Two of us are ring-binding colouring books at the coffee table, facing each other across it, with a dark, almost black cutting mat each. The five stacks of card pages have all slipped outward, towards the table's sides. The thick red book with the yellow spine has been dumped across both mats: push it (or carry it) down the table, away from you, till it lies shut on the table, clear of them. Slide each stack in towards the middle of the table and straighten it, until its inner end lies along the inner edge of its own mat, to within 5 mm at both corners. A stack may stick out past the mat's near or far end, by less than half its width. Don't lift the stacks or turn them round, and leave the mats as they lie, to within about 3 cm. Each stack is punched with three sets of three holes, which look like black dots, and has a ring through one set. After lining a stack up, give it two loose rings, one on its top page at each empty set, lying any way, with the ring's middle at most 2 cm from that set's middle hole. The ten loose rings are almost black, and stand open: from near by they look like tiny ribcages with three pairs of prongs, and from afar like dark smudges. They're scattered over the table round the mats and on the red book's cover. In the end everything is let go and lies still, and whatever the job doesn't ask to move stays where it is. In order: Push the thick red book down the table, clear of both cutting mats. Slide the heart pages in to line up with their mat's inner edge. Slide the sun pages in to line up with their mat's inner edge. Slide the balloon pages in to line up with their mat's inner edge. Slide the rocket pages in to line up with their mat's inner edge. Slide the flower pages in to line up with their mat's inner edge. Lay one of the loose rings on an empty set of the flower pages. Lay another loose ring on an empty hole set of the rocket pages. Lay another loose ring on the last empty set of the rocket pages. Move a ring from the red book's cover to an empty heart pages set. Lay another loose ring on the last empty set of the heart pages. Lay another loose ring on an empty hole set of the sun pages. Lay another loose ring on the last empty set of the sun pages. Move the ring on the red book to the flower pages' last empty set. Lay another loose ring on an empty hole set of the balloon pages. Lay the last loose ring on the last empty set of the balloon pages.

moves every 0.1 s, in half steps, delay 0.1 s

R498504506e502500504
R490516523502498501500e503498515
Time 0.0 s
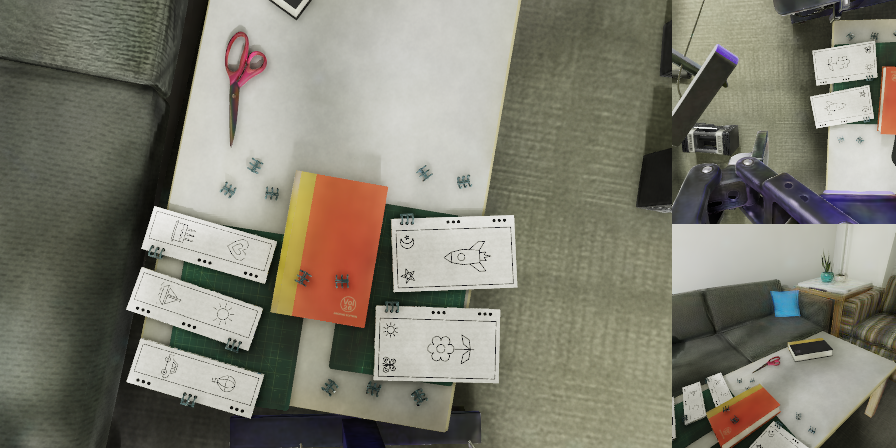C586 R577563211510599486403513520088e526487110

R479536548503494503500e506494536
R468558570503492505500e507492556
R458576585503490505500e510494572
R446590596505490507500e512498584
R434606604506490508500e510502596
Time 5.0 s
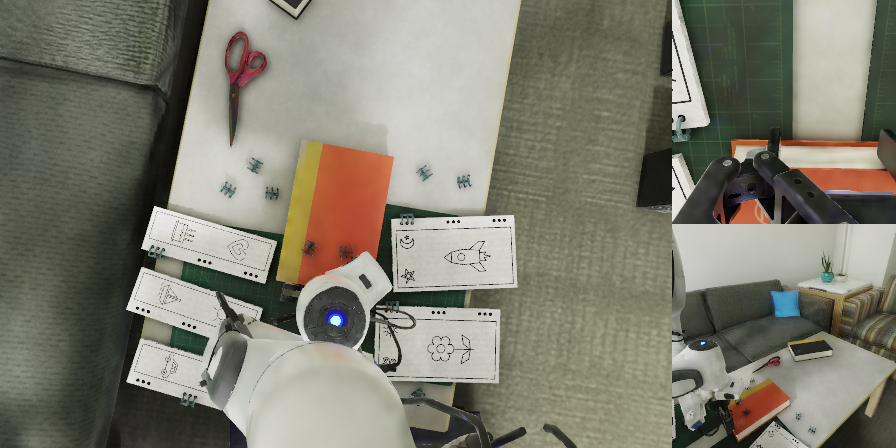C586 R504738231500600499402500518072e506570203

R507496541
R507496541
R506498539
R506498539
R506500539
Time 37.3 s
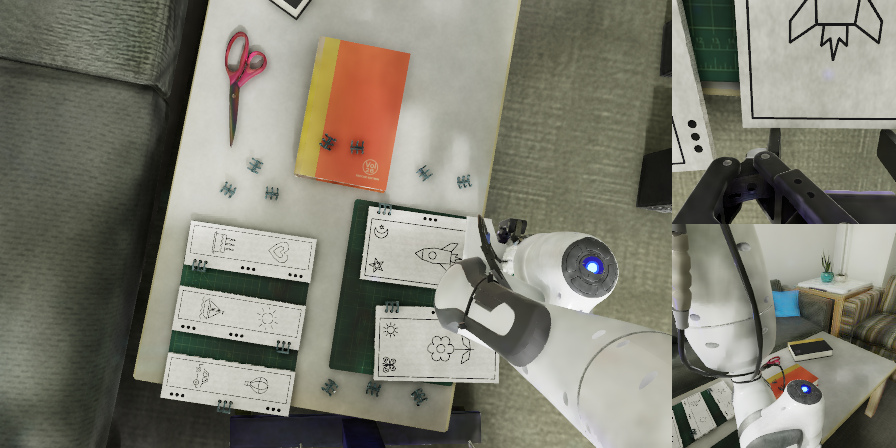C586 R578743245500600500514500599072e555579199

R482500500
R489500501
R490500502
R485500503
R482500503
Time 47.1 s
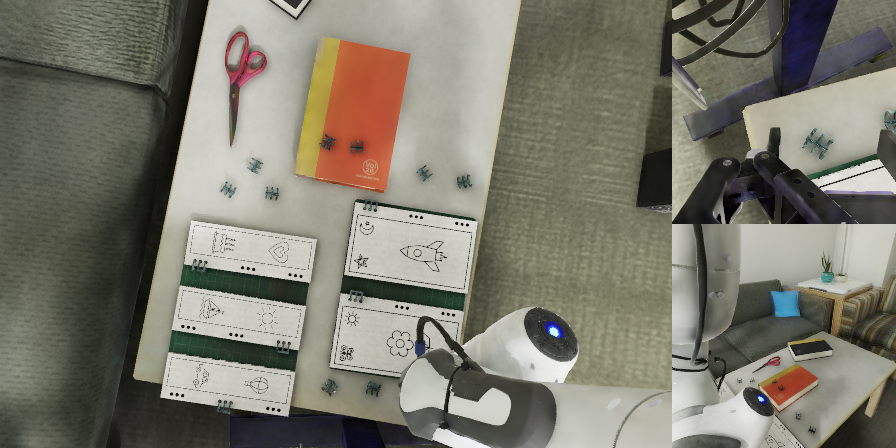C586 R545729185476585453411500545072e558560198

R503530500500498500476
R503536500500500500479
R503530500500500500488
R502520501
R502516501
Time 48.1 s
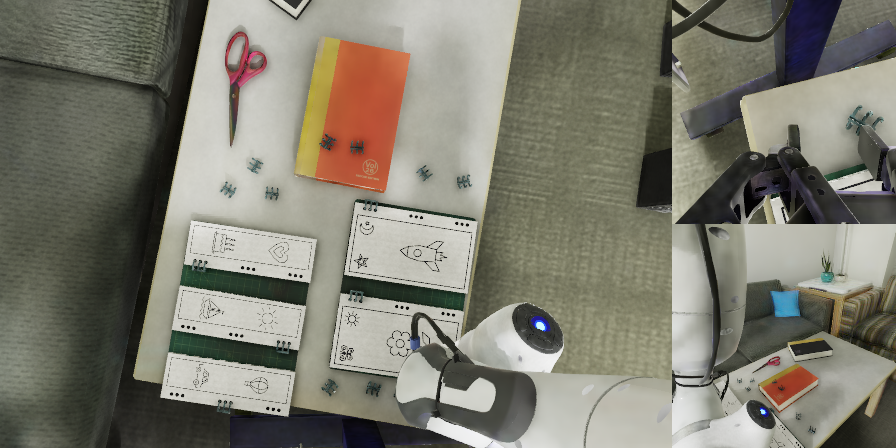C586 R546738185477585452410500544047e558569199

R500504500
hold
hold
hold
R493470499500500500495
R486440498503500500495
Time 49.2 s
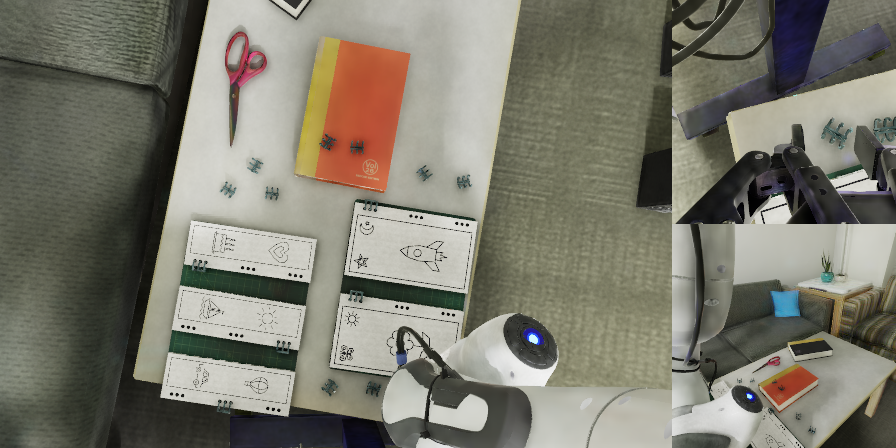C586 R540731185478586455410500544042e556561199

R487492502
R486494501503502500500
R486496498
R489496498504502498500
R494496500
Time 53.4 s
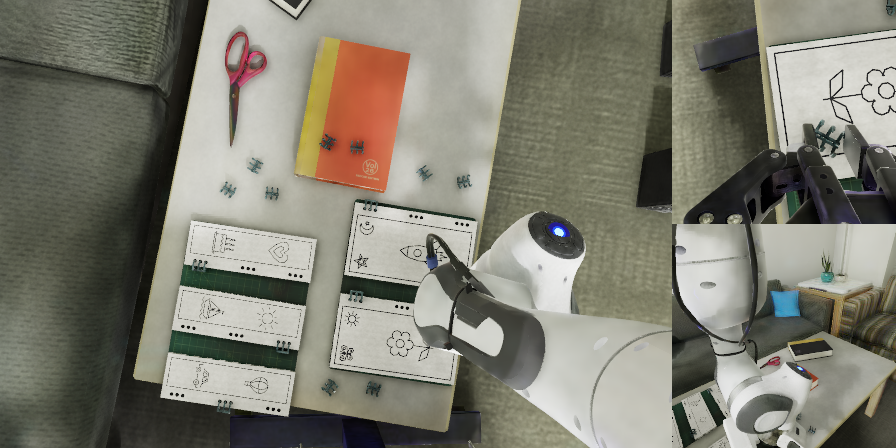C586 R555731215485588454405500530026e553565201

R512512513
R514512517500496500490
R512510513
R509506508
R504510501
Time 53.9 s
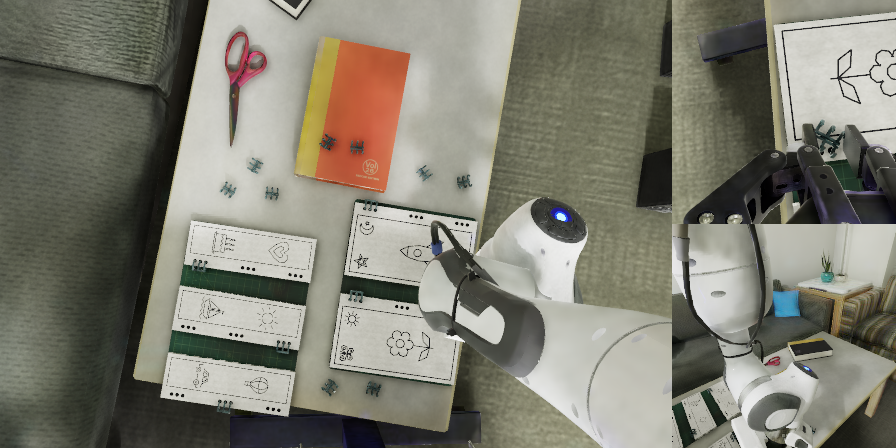C586 R557733219486588454404499528026e553568201

R503514497
R503518500
R504518501
R504510501
R503504500
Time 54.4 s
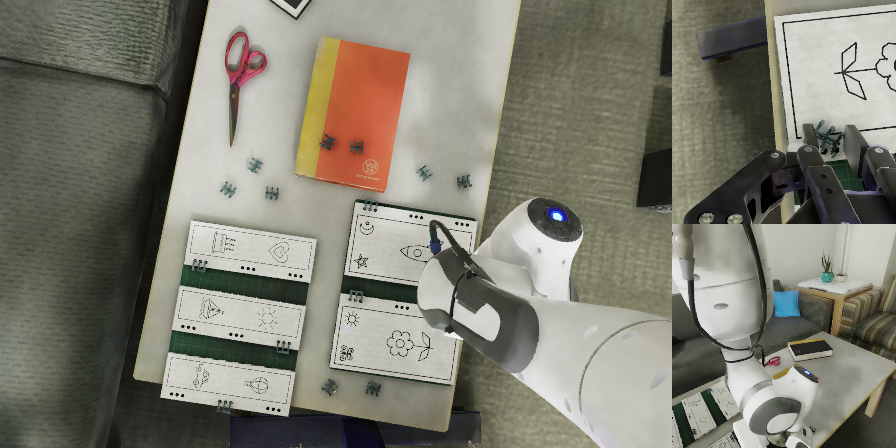C586 R557736219486588454404499528026e553571201

hold
hold
R503500500498498499516
R501500498498498499516
R503472518506494500516
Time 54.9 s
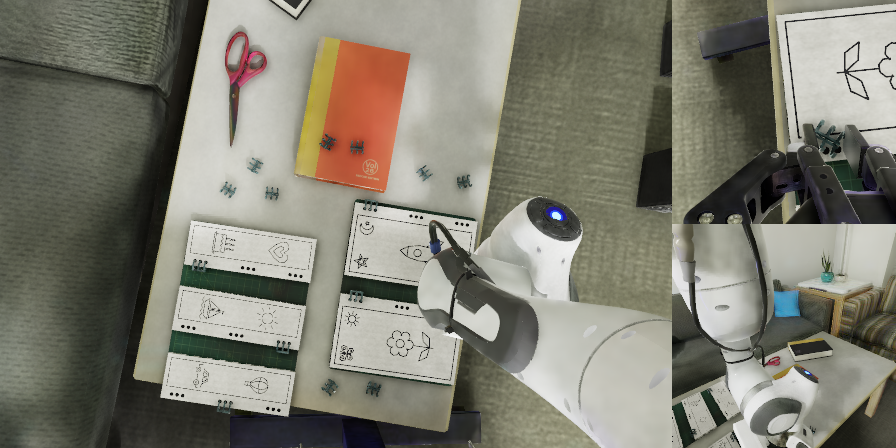C586 R558736219486588454404499527026e553572200

R506444536511490499508
R507448556514488499500
R506478563514488499500
R506510566514488499500
R509512566517486499500
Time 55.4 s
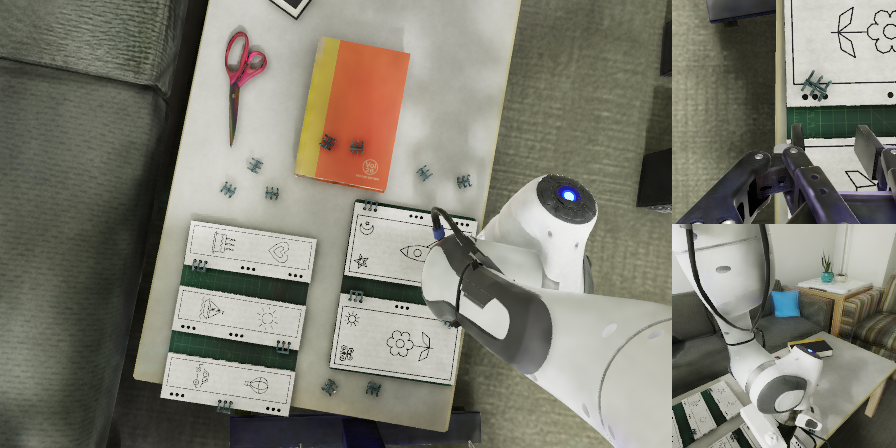C586 R559728232491592462402498518042e552564201

R511500573517486499500
R511500570517486499500
R509506569516484500500
R508508570516484500500
R508504570517486499500
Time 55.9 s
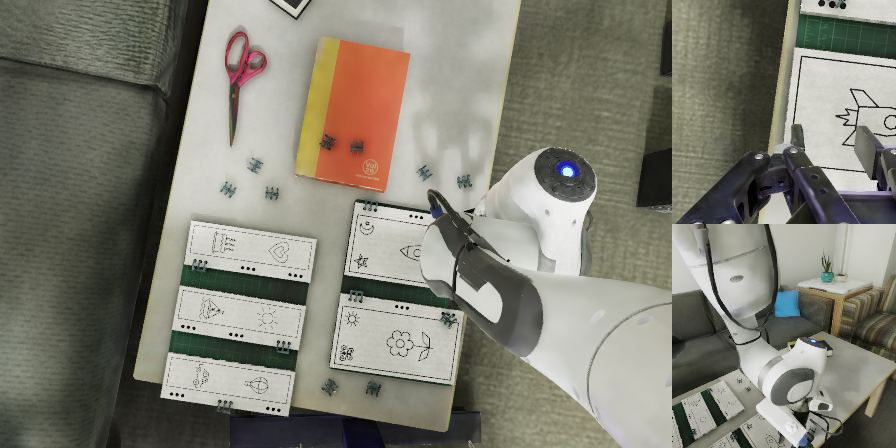C586 R562729251496597476400497504042e551569201

R510502572517486499500
R509504569517486499500
R508506565516486500500
R504504541510492501500
R504502532507494501500
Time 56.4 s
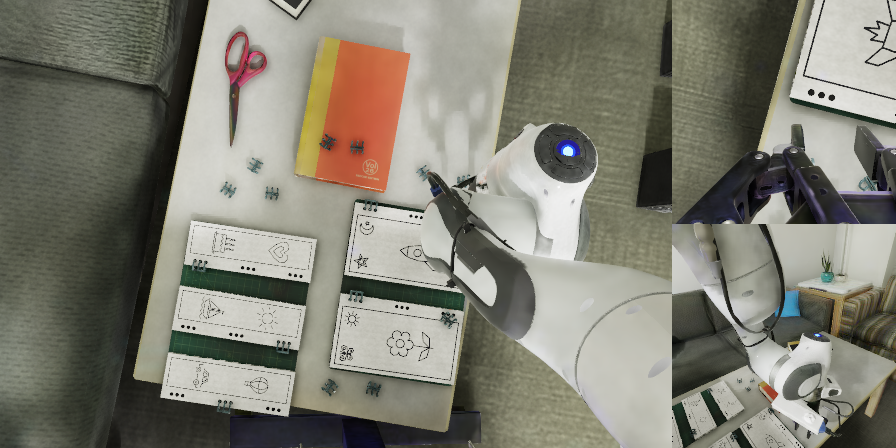C586 R565730268499600490400498492042e551575201

R504500535507492501500
R503502537508492499500
R503504524506494500500
R501502520506496500500
R501500520
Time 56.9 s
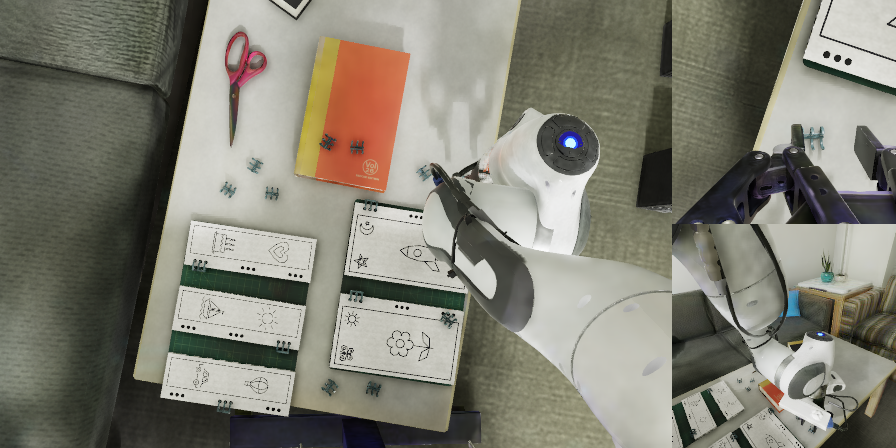C586 R566730275500600496401499486042e551579200

R501500517503496500500
R500502516503496500500
R500502516504496501500
R501502514
R501502508
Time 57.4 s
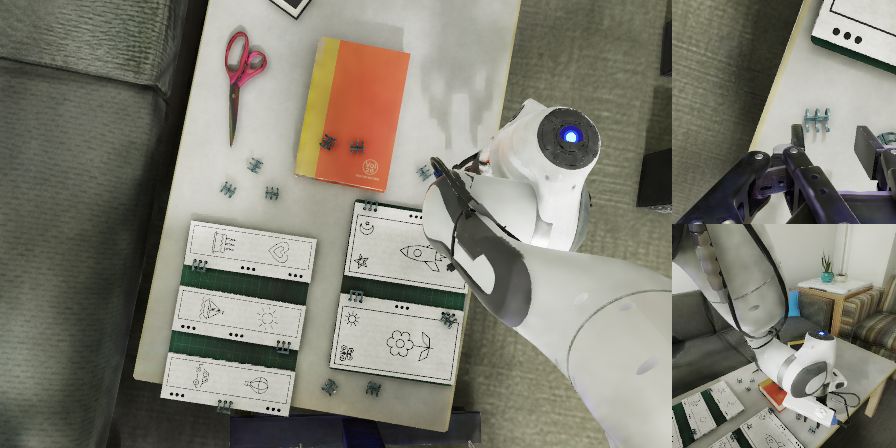C586 R566730279500600499401500484042e551581200

hold
hold
hold
hold
R502516501
R503530503
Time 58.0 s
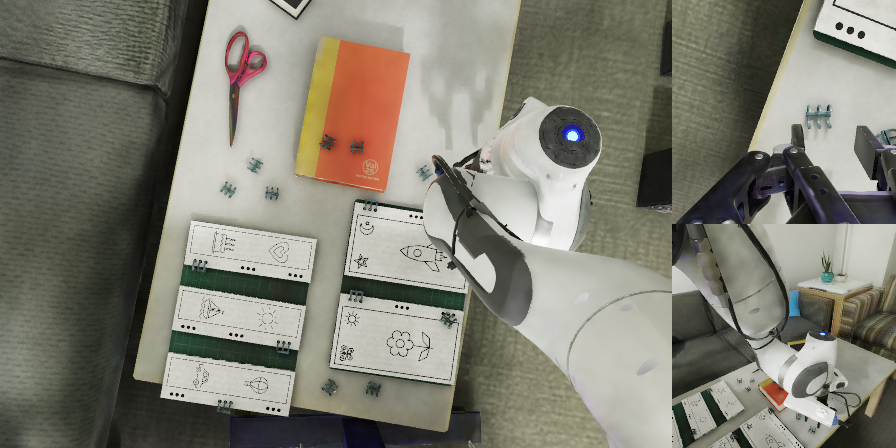C586 R566730280499600499401499483042e551583200

R503534503501498498500
R502526504
R502514504
R503514503
R502514501
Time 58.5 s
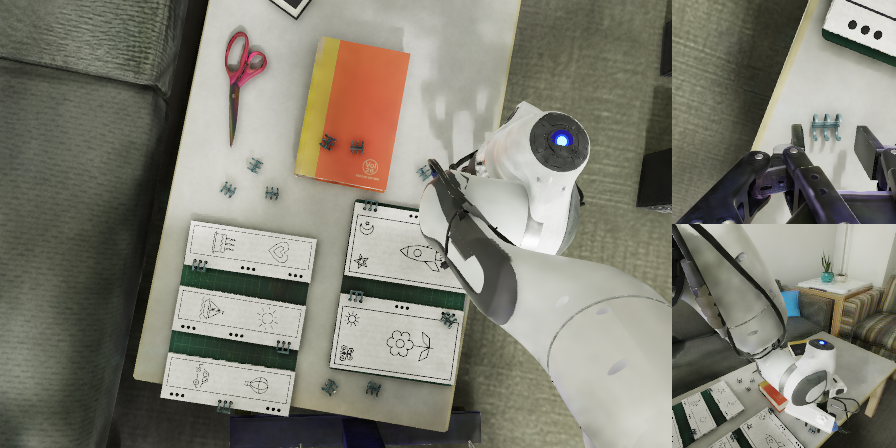C586 R567737281500600500402500482042e550590198

R499514502
R499512502
R499514502
R499508502
hold
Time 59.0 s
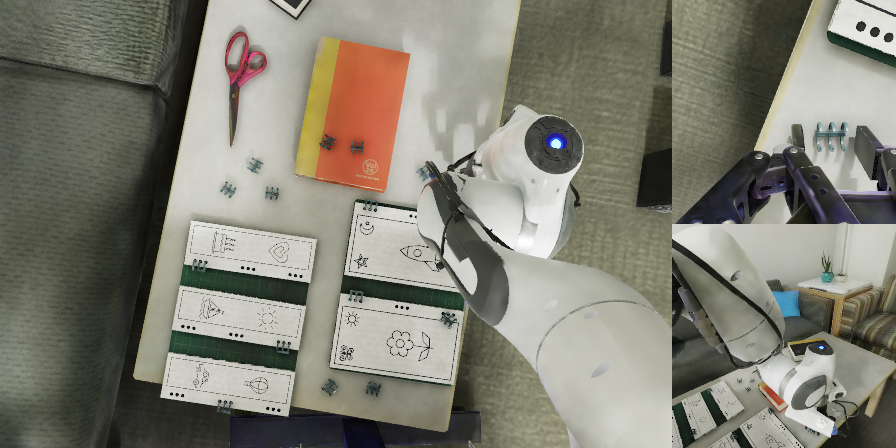C586 R567740280500600500402500482042e549595197

hold
hold
hold
hold
R500500500500500500466
R501500498500500500466
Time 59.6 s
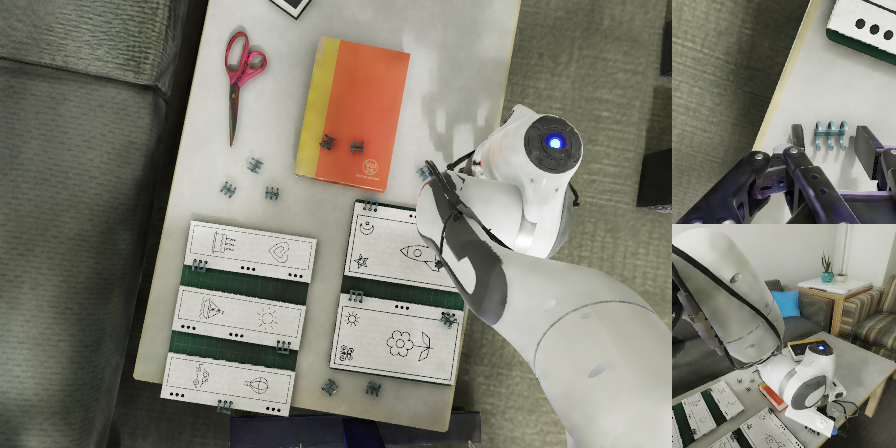C586 R567741281500600500402500482041e549596197

R501500498500500500469
R500498500500500500479
R499466486500504500487
R496434470500508500487
R494442442500512500488
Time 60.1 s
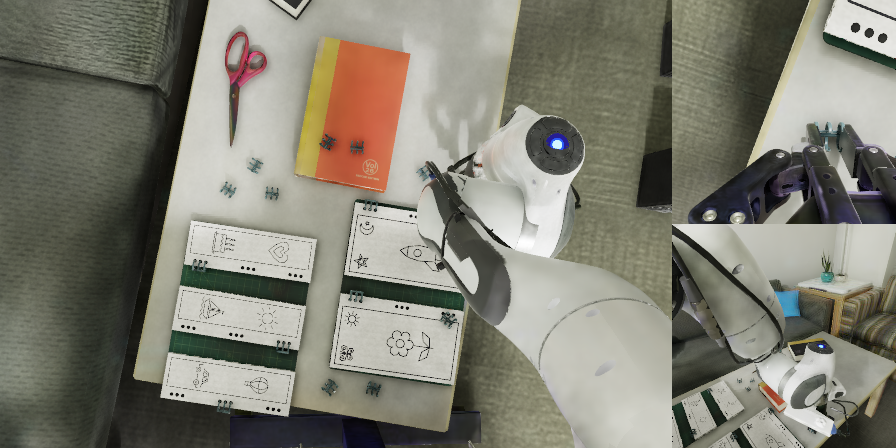C586 R567737279500600500401500484020e550592198

R492476430499516502490
R492510445502512501490
R494508461503508500490
R495496466500510500490
R494498464500508500490
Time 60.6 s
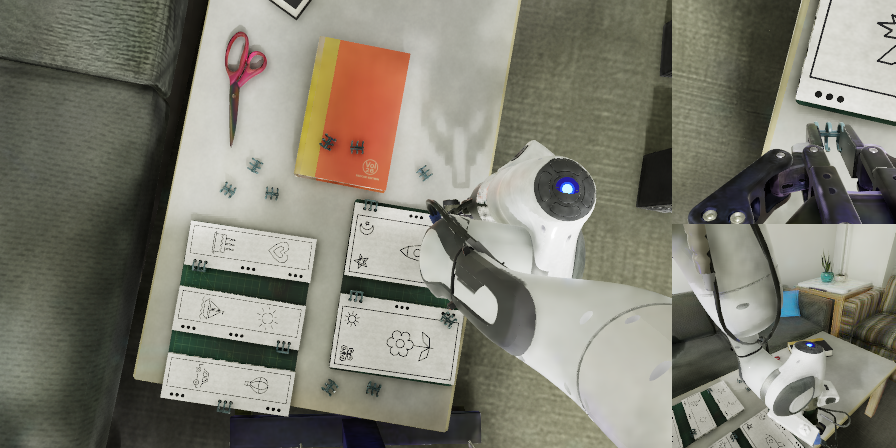C586 R566732266500600500400500495020e552575200

R494502482
R496508489501504498490
R498512490500506500490
R498514487500506500490
R498514490
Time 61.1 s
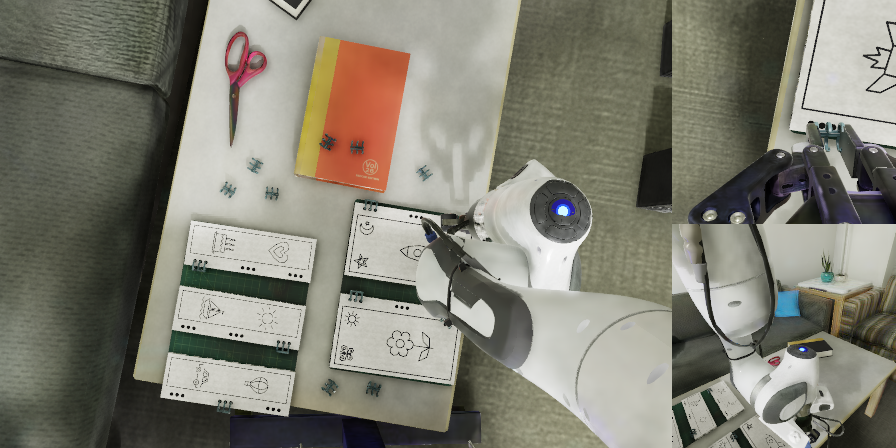C586 R565733260500600499400500500020e552573201

R498512496
R497514500
R499518504
R499516504
R499508504
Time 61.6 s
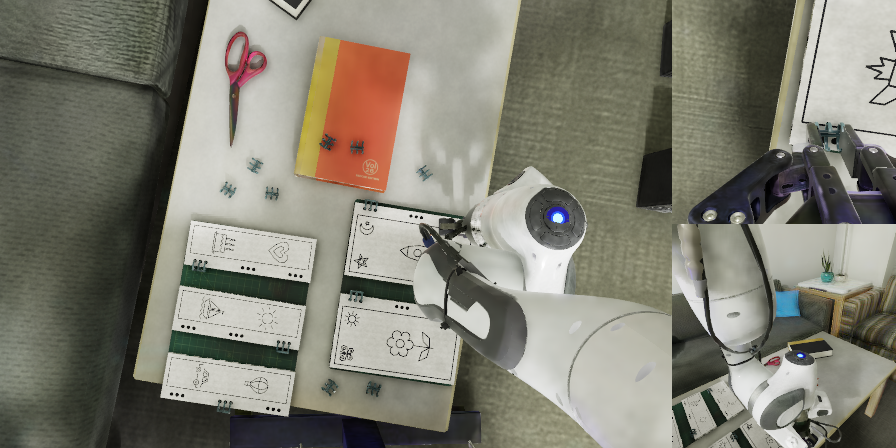C586 R565736259500600499400500501020e552575200

R499502504
hold
hold
hold
hold
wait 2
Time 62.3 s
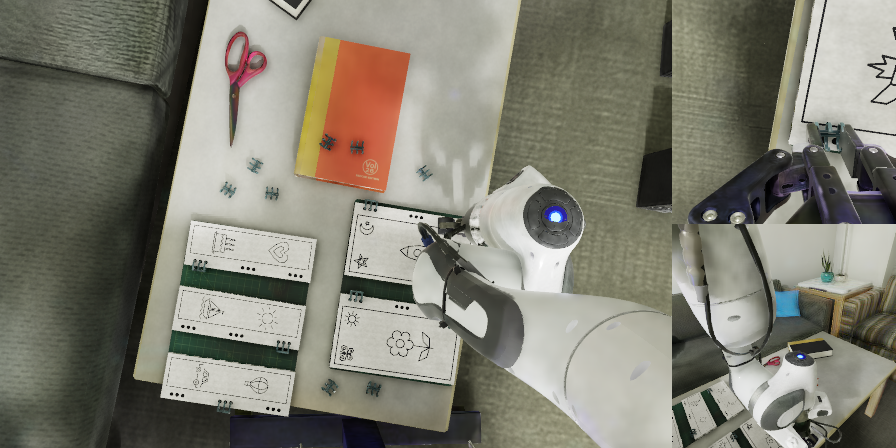C586 R565737259500600500400500501020e552577200

hold
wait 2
R500500500500500500522
R500500500500500500522
R495472509500494500521
R488444516500486500512
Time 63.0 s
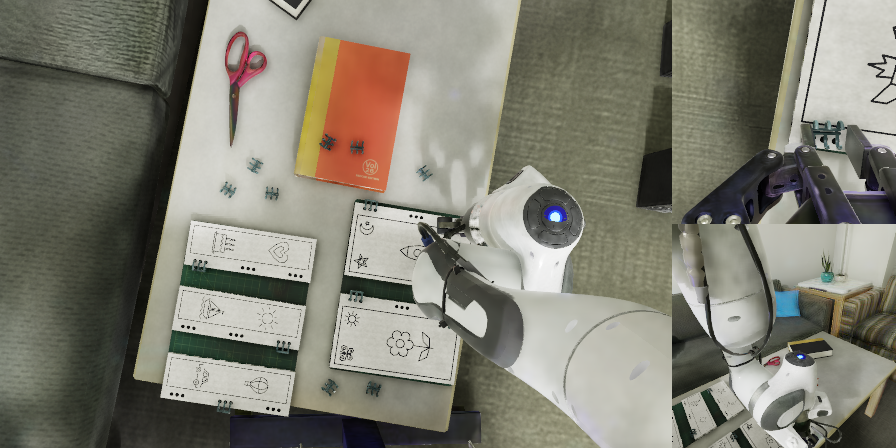C586 R565737259500600500400500501029e552577200

R477448530500474500500
R470474538500466500500
R464504551500464500500
R466508555500464500500
R481502537500478500500
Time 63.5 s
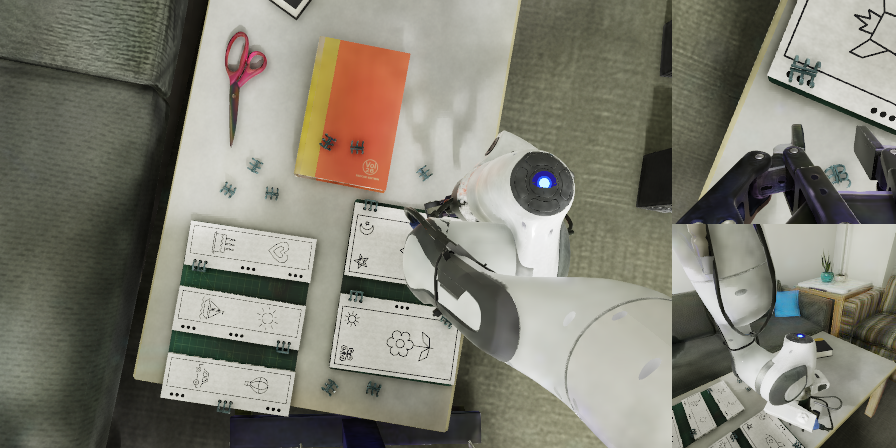C586 R558729268500600500403500476042e550572201

R486502528500482500500
R485504527500476500500
R478502534499478502500
R489500519498488499500
R494502513500490500500
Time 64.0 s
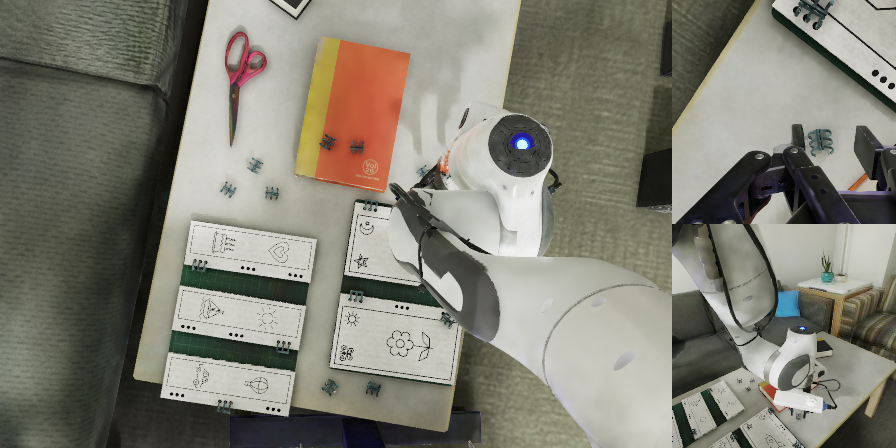C586 R552730278500600500411499455042e548578202

R491502513500488500500
R490502518500490500500
R493500515500490500500
R492502512500490500500
R492502512500492500500
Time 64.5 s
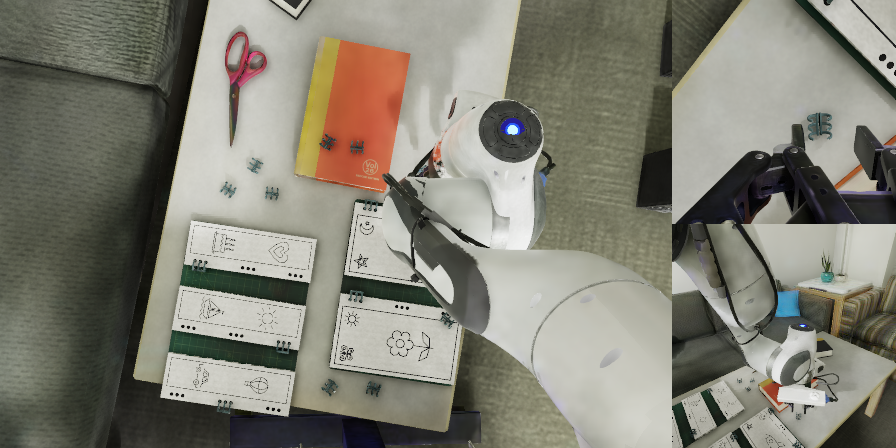C586 R550730282500600500415500447042e546581201

R494500513500492500500
R494500510500492500500
R496500505
R499502502
hold
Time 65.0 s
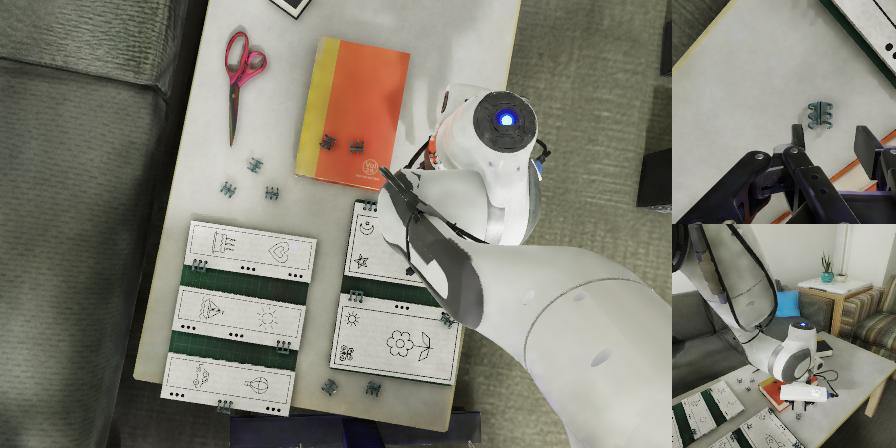C586 R548730284500600499418499443042e545584201

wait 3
R500516500500494500500
R503530500500490500500
R503534500500492500500
R503524503500494500500
R500514506500494500500
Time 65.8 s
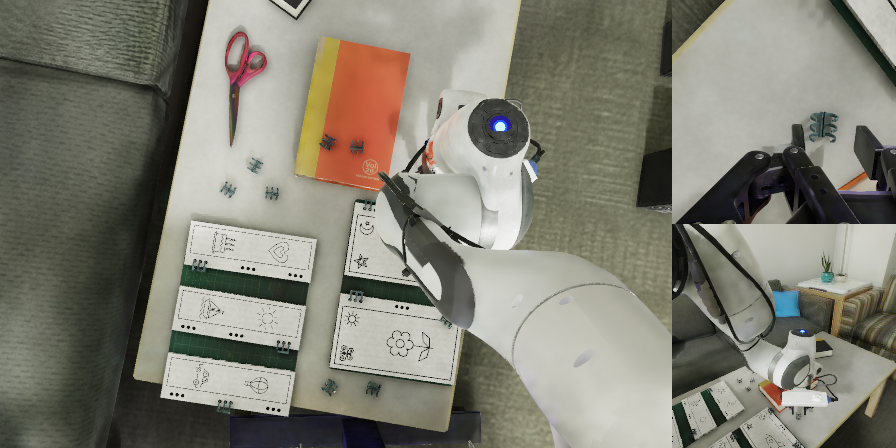C586 R549736284500600499421500438042e545590200

R500514503500494500500
R500516500
R500514500
R500512503
R499512502
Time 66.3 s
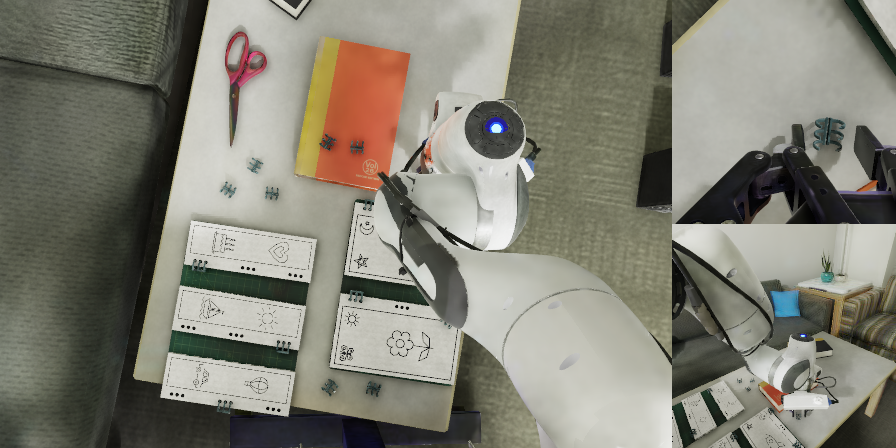C586 R549739284500600499423500436042e544595198

R499508502
hold
hold
hold
hold
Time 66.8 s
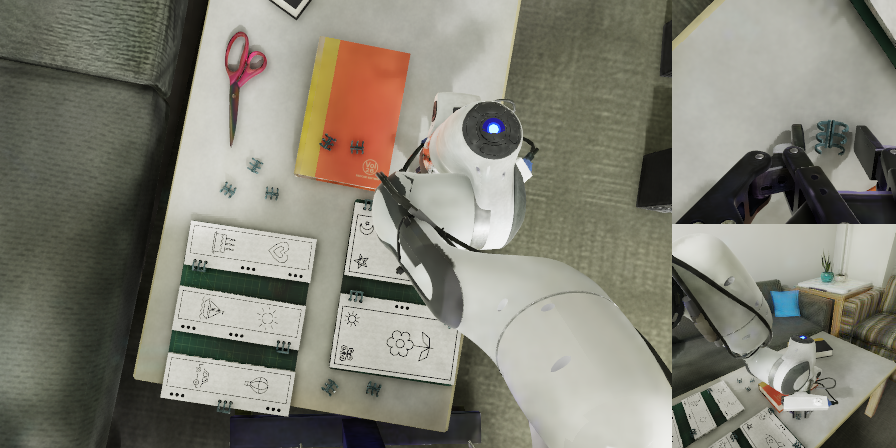C586 R549741284500600500423500436042e543597198

hold
R500500500500498500466
R500500500500498500466
R500498500500500500470
R500498500500500500479
R498468487500506500485
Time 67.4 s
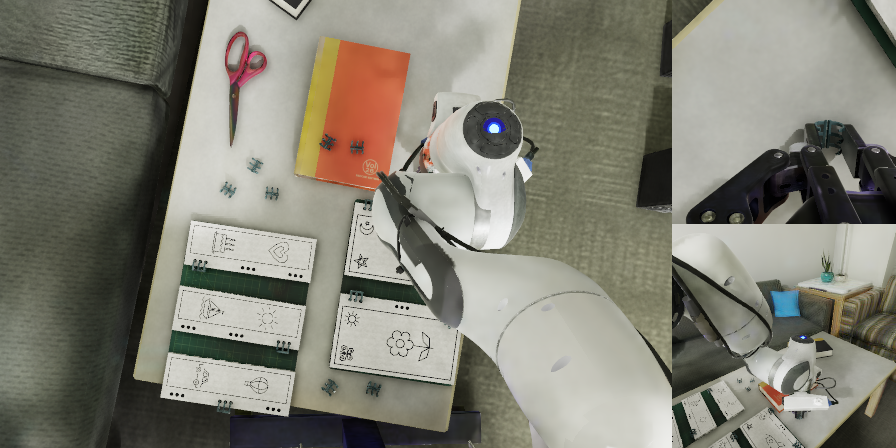C586 R549740284500600500424500435022e544595198

R495438475500512500486
R491442450500524500486
R488472431500532500490
R488506450503520500490
R491506461503514500490
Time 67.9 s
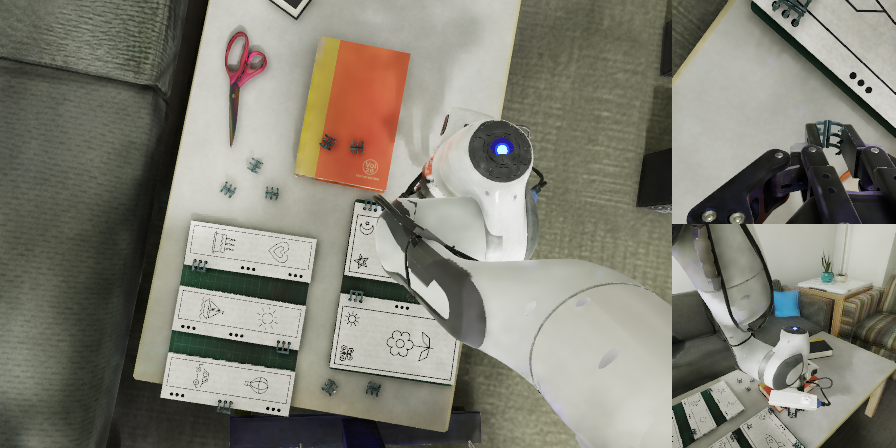C586 R547731274499600499413499450022e546577202

R493498465500518500490
R493498457500516500490e481472507
R492502475501508498490e482484506
R495506485501508498490
R496508486501514498490
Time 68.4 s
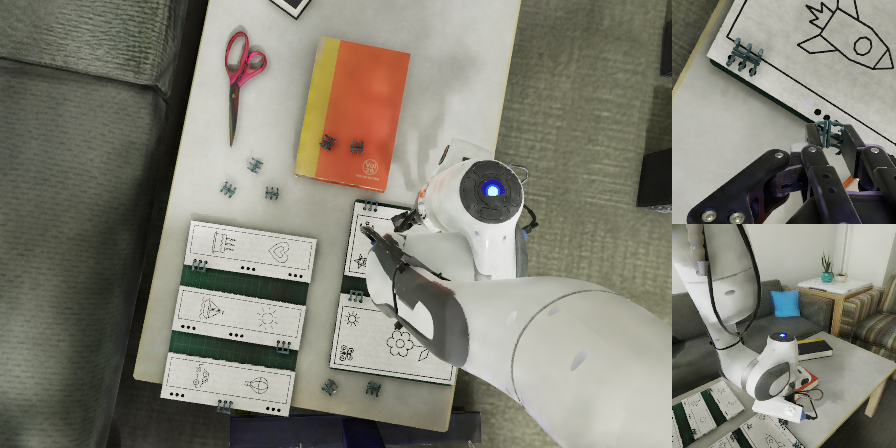C586 R545732266499600499408499462022e543573203

R501512480501512498490
R496510486501510498490
R495506496
R499508502
R502514501
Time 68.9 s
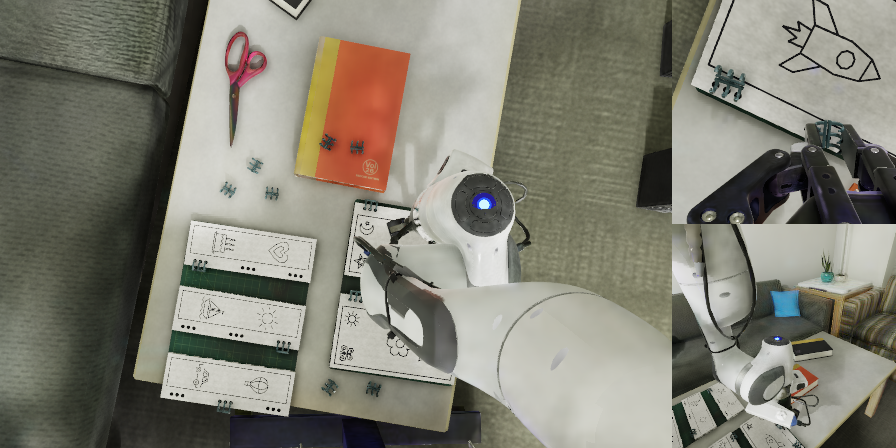C586 R544734262500600499405500470022e541573204

R500518503
R500518503
R499510504
R500504503
hold
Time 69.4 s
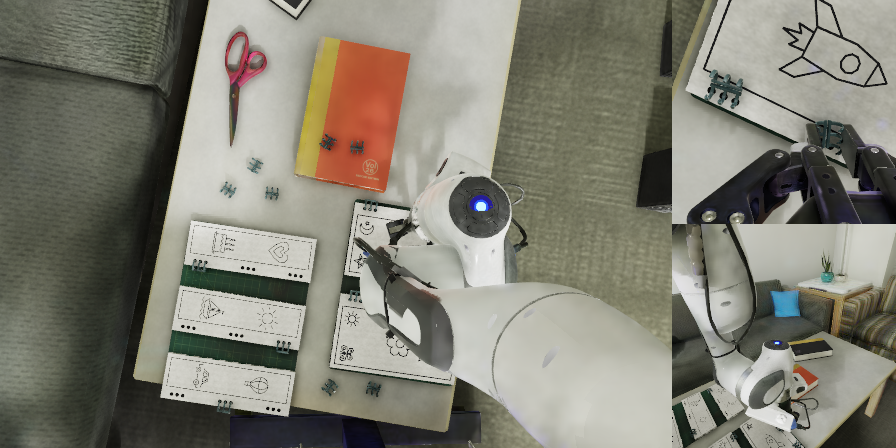C586 R544737262500600499404500470022e541576203

hold
hold
R500500503502498501526
R500500503502498501526
R499458502500500500525
R497414500500500500516
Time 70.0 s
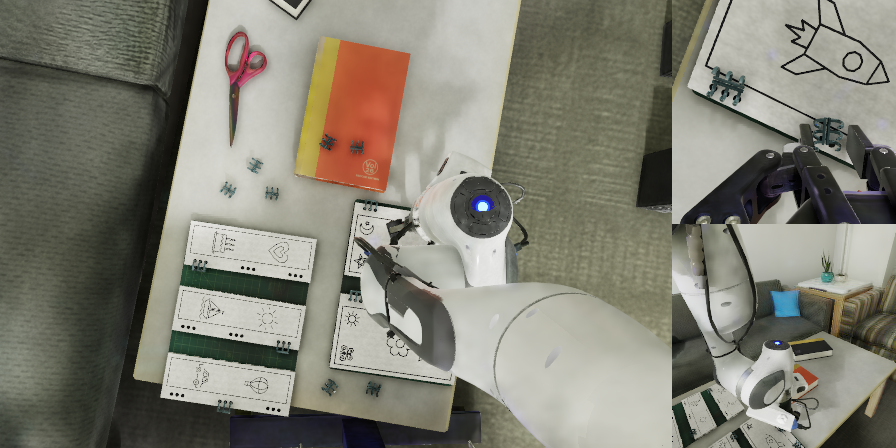C586 R544736263500600500405500470035e541575203

R475402523499494502508
R455426543497488500500
R446478554497486500500
R454498553501486498500
R460504550500488500500
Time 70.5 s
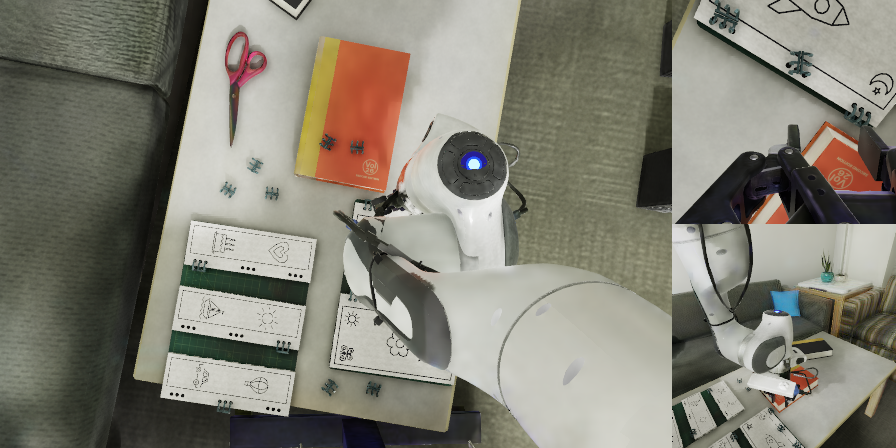C586 R535720272500600500407500462047e538563204

R461502551500488500500
R456498554498488499500
R460500550500490500500
R477502530498494499500
R485502524500494500500
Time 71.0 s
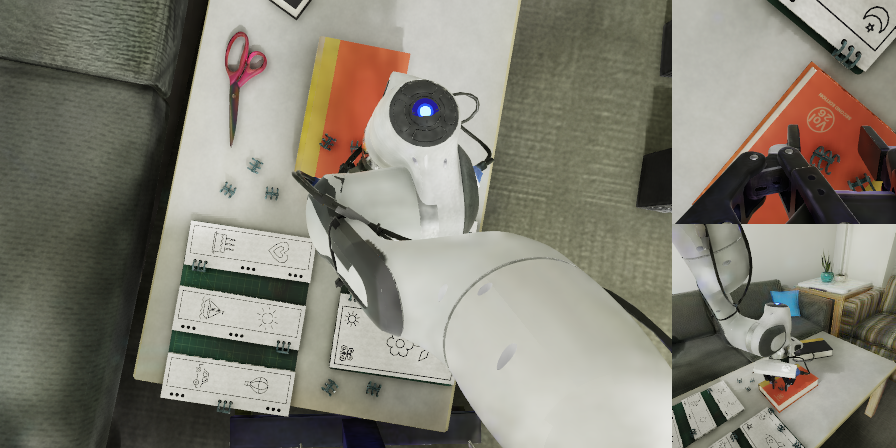C586 R524720285500600500412500453047e532570205

R482500524500492500500
R478500526500494500500
R485502521
R491500516500496500500
R491500513
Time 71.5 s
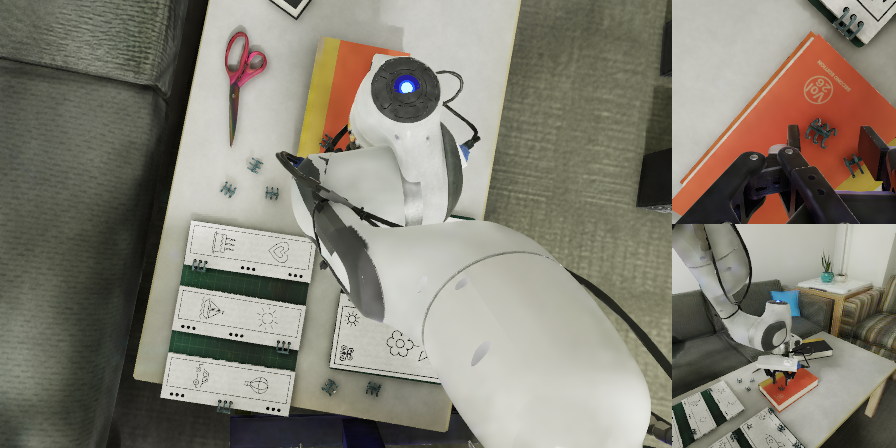C586 R520720290499600500414500449047e530575205

R490500512
R490500512498496499500
R491500511
R492500512
R498500506
